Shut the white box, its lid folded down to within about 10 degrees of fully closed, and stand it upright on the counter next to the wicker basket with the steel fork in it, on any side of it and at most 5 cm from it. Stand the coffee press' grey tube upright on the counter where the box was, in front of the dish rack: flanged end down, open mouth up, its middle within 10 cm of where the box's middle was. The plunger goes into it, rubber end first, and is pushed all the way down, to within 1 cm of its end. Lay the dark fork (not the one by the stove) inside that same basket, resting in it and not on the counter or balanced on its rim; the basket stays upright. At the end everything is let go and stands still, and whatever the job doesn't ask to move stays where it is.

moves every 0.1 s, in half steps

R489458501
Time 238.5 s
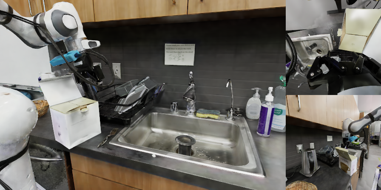C516 R446551431523597503417518553088e396458318

R479416500
R458392502499496502500
R441382503501490502500
R428406504503478509500
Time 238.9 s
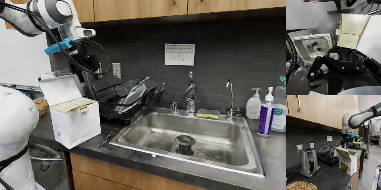C516 R443541432524597503417519552088e395459315

R422430502504466514500
R420452501506456516500
R418464501505452518500
R419470499505454518500
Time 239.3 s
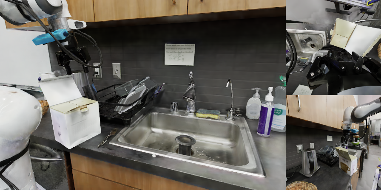C516 R430532434516598511407511534088e396461308

R425476499504458516500
R436478498502464513500
R457484496501474511500
R466486494501478511500
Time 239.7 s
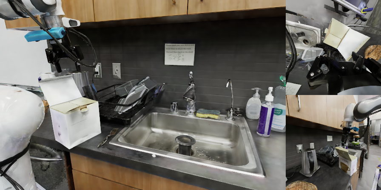C516 R422531434510598515402507520088e399462305

R471486493502480509500
R471486493502480509500
R471486493502482509500
R473486494502484509500
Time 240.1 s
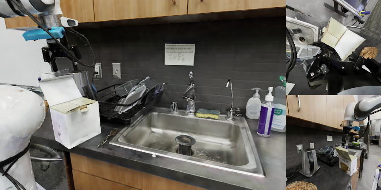C516 R417530435506598516401504512088e401462304

R475488495502484509500
R476488495500484506500
R479488494500486506500
R485488494500490506500
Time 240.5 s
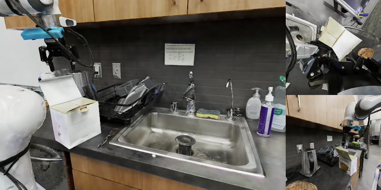C516 R415529435504598517400502507088e402462304

R489490495500492506500
R493490494501494504500
R493490494501496504500
R493490494501496504500
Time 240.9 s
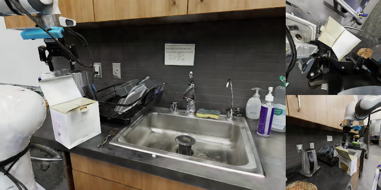C516 R414529435503598517400502506088e402462303

R493490494
R496492493
R497494495
R499496498
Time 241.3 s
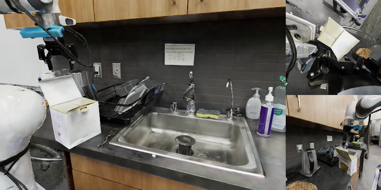C516 R414528434501598518400500504088e402462302

hold
hold
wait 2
R494502507498516501500
R488502511498534501500
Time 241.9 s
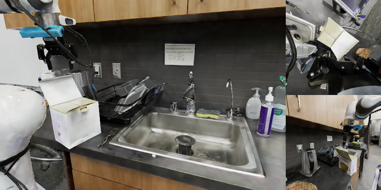C516 R413528434500598518400499506088e402462302

R483504516498550501500
R479504521496558501500
R480504525496562501500
R482506526494562500500
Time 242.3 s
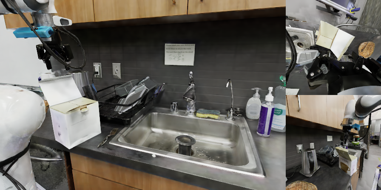C516 R410528435502599517404497527088e400462304

R482506526494564500500
R482506526496564501500
R479504527496564501500
R480504525495564503500
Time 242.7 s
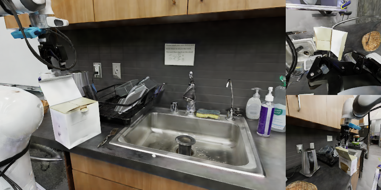C516 R407529438505599514417497556088e395461309

R480504525495564503500
R482506526495564503500
R480506525496564501500
R479506527496566501500
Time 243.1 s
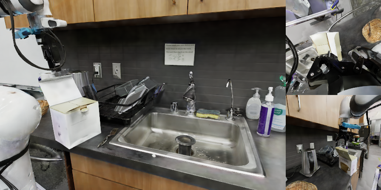C516 R404529440507599511437496577088e392460313

R477506527495566503500
R477506527495564503500
R480506525495564503500
R480506525495564503500
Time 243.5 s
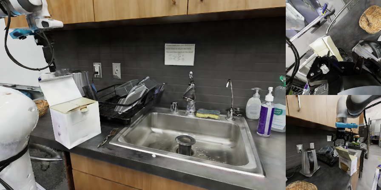C516 R400530443508599507462497592088e390459318

R480506525495564503500
R481508523495564503500
R481510522495564503500
R484512520495564503500
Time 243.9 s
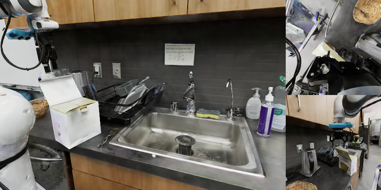C516 R398531445508600503489498599088e388459322

R484514520495564503500
R486516519495566503500
R487532517494566498500
R490546514495564496500
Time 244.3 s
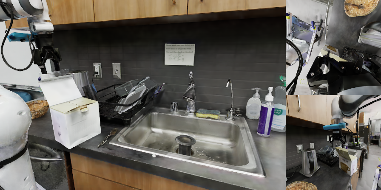C516 R396533446507600499519499598088e387458327

R498560508495564494500
R508566502497564495500
R533556487501556498500
R557548471502548499500
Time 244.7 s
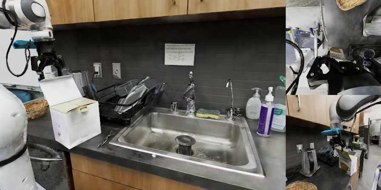C516 R397541445507600494544503590088e385458329

R573528459506538502500
R584512450508532500500
R577502452510524501500
R576500447510516501500
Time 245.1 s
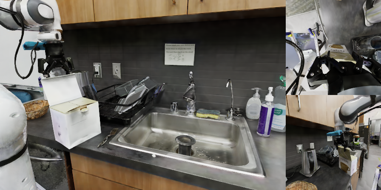C516 R407542439503600494556503583088e383460326

R576502441510510503500
R575504439510506503500
R575516437509504505500
R575528437510504507500
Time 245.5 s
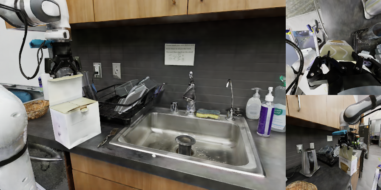C516 R418541432500600497558502581088e381462320

R560530447509502505500
R555548454511502505500
R552562457511502505500
R541556468510502503500
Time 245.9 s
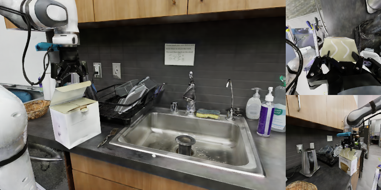C516 R426547425495600500558502581088e380464316

R538562472508502502500
R534566477510502503500
R528566481508502502500
R524566484508502502500
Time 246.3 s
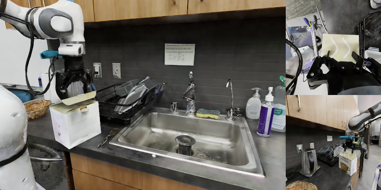C516 R430554422493600503558502581088e380464315

R516558488
R512554495
R509540498
R506528500
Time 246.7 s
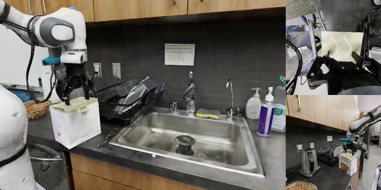C516 R431560420492600504558501581088e381464315

R506518502
R505514504
R508498500504502501500
R513484498505502504500
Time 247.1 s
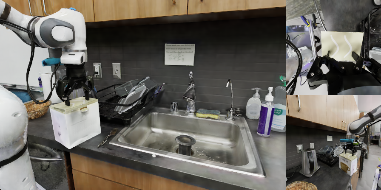C516 R431560420491600505558501581088e381464315

R514468496508502507500
R514456494510502509500
R507462492506502508500
R502472494
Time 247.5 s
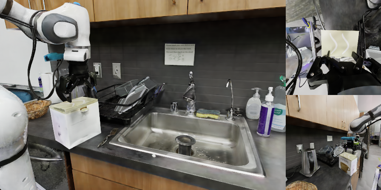C516 R434556420488599509559500581088e381464313

R497484495
R497492495
R497494495
R499494496
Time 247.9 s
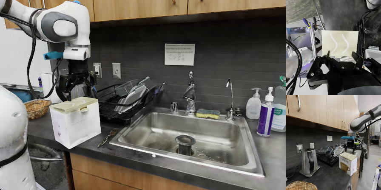C516 R433555420487599509559500581088e381464313

R499494498
R501496498
hold
hold
